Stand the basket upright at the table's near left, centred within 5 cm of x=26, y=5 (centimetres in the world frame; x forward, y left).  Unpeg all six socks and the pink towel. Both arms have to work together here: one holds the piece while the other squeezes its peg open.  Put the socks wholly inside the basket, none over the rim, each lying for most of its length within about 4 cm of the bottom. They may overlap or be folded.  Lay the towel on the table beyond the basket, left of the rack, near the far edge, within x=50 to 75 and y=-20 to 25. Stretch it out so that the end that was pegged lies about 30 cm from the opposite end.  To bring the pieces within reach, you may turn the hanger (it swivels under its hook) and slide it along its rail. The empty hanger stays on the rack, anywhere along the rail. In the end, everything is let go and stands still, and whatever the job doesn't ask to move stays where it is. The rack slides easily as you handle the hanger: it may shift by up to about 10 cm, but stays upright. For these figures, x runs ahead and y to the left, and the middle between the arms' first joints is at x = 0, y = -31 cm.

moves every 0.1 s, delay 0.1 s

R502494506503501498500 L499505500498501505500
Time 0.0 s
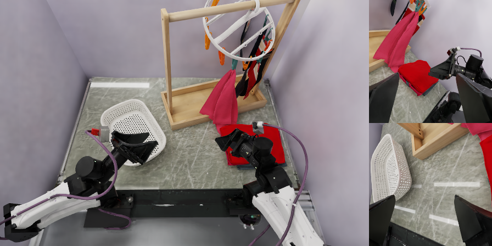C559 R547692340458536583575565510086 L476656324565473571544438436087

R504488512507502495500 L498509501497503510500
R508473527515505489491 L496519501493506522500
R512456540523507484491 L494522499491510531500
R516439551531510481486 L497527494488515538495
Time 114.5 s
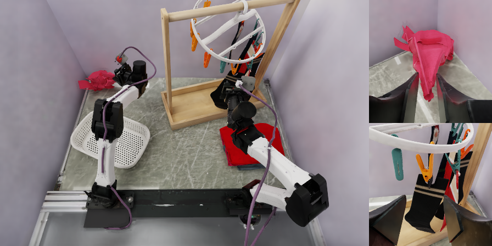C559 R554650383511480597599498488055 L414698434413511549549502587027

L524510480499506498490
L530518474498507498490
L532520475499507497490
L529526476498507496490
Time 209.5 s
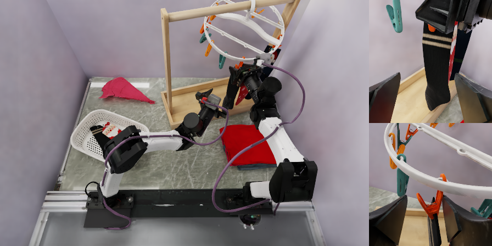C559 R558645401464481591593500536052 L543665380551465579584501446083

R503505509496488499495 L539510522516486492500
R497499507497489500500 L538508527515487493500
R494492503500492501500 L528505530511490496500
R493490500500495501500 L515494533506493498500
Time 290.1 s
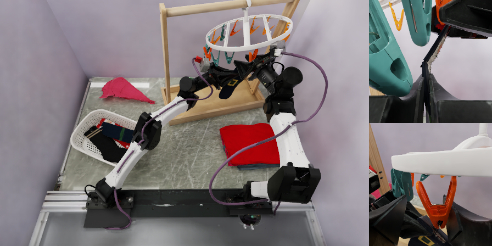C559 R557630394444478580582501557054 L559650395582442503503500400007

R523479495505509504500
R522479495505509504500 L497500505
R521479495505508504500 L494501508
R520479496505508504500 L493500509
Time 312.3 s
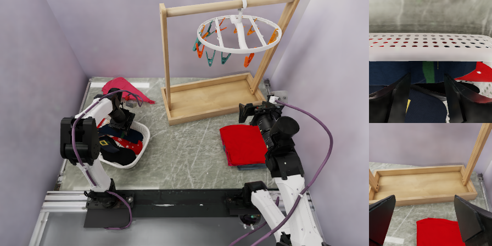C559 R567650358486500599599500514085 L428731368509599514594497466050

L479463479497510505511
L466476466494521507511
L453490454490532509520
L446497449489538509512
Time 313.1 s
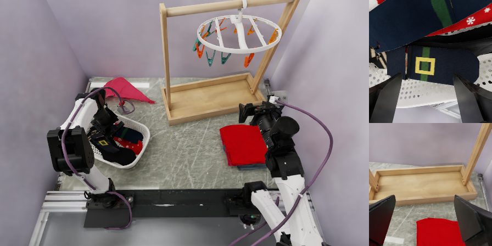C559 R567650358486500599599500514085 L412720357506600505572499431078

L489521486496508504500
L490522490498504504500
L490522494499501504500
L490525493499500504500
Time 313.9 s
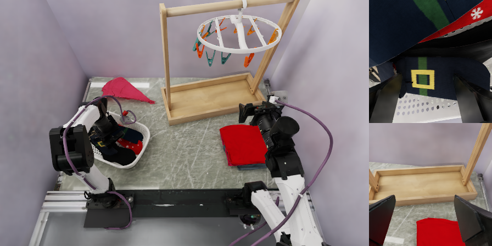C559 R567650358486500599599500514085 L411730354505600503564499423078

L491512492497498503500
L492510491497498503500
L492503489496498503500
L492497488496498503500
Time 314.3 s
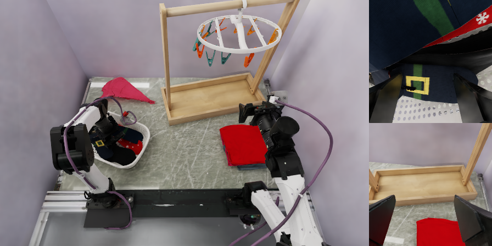C559 R567650358486500599599500514085 L411732355505600504563500423078

L492484488496498503500
L492471489497498503500
L493459491498497503500
L493453490499496502500
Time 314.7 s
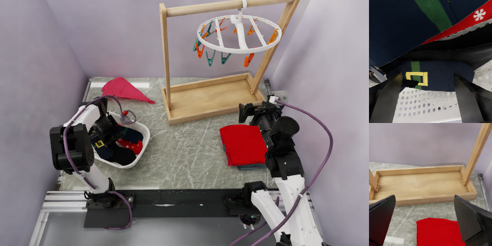C559 R567650358486500599599500514085 L411729355505600503563499423078

L499452488503487499495
L504455486506478495495
L510457485511467491489
L515457488515461487493
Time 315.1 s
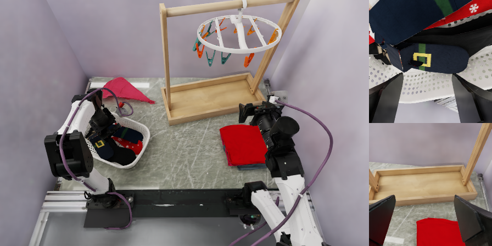C559 R567650358486500599599500514085 L411716356506599511570504428073

L517460492516459486490
L518463495516459485494
L514473496512466487493
L510481499509473489500
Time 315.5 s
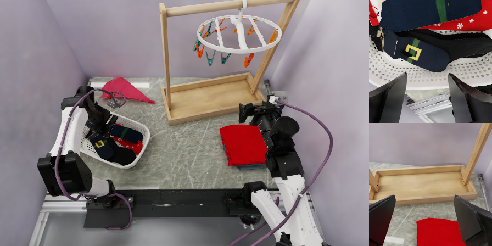C559 R567650358486500599599500514085 L416703354510595529589504455062

L505490501506481493500
L501496502503487495500
L499499502502491497500
L498499501502494498500
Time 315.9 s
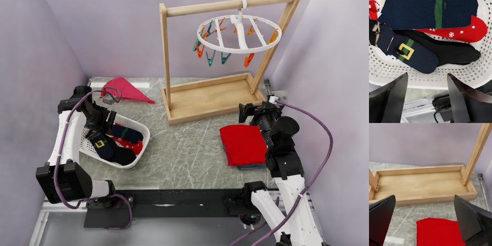C559 R567650358486500599599500514085 L418700353511593535595500470060

L498499501502495499500
L497499501502495499500
L497499501502496500500
L498500500502497500500
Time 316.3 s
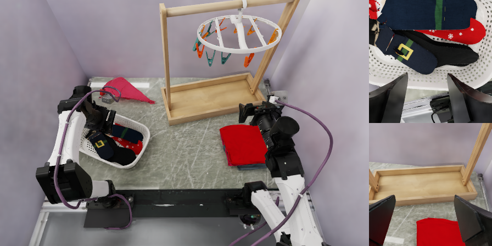C559 R567650358486500599599500514085 L418700354511592537596499473060

hold
L500503498
L500504498
L499503498
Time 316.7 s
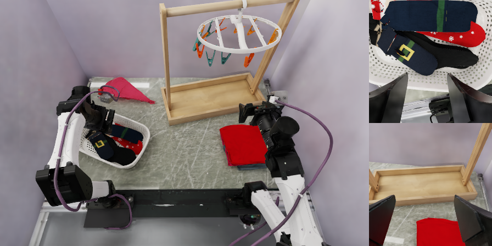C559 R567650358486500599599500514085 L418699354510591539597500475060

L499502499
L499502499
hold
hold
hold
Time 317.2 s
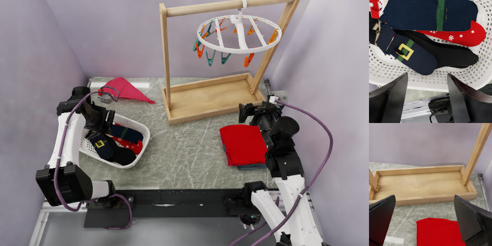C559 R567650358486500599599500514085 L418700353510592538597499475060

hold
L501494499505498500504
L503487497511496499500
L506470494525490497514
L510454492537486496511
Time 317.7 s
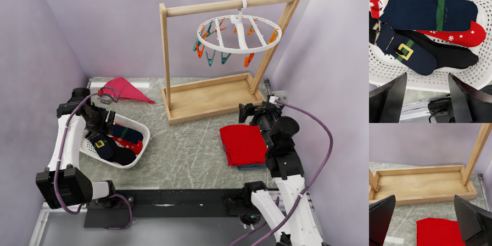C559 R567650358486500599599500514085 L418700353510591540597500476063

L512446493543483494517
L513444496545483493510
L510457503535486493510
L507469507525489494500
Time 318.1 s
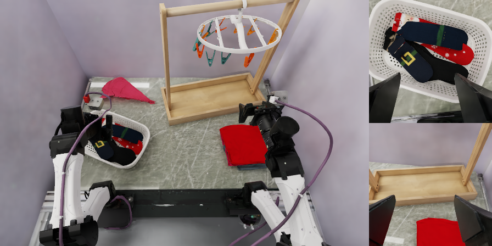C559 R567650358486500599599500514085 L421684346503564576600504492083

L502482511514492496500
L499489510508494497500
L498492508505496499500
L498493507504497500500
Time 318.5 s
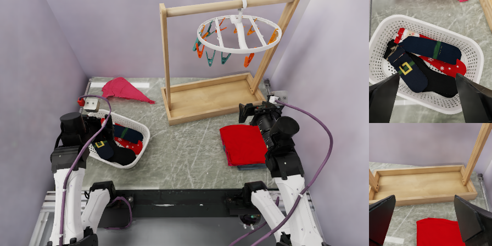C559 R567650358486500599599500514085 L423680347501553585600500499085

L498494506503498500500
L499494505503498500500
L500495505
L500496503
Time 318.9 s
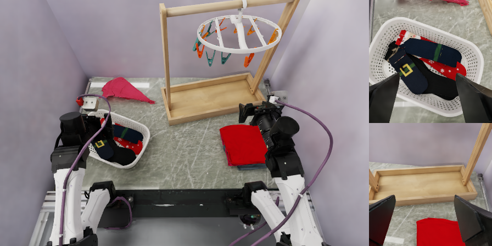C559 R567650358486500599599500514085 L422679348500552586600500500085

L500498502
hold
hold
hold
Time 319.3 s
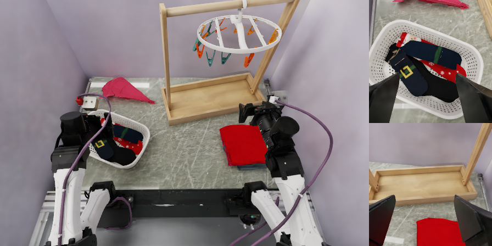C559 R567650358486500599599500514085 L422678349499550586600500501085

hold
hold
hold
hold
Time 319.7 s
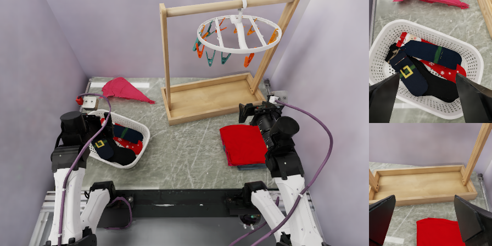C559 R567650358486500599599500514085 L422679349499551586600500502085

hold
hold
hold
hold
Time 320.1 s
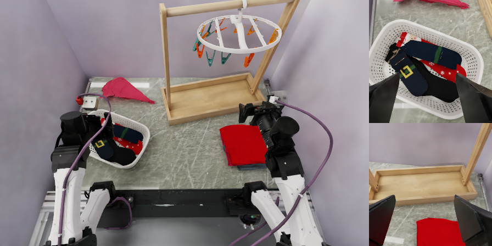C559 R567650358486500599599500514085 L422679349499551586600500502085

hold
hold
hold
hold
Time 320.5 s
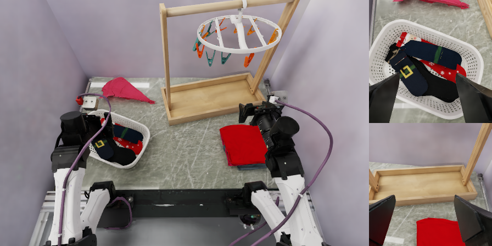C559 R567650358486500599599500514085 L422679349499551586600500502085

done
